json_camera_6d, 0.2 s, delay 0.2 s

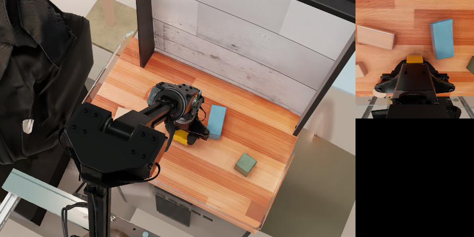R 10 27 918, 1 37 93, 90 40 -17, 31. Camera 887, 0 -37 -93
{"arm": {"position": [0.010, 0.027, 0.918], "rotation": [0.435, -0.838, 0.330, 0.900, 0.402, -0.167], "gripper": 0.031}}

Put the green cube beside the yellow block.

{"arm": {"position": [0.011, 0.024, 0.911], "rotation": [0.435, -0.839, 0.327, 0.900, 0.402, -0.167], "gripper": 0.044}}
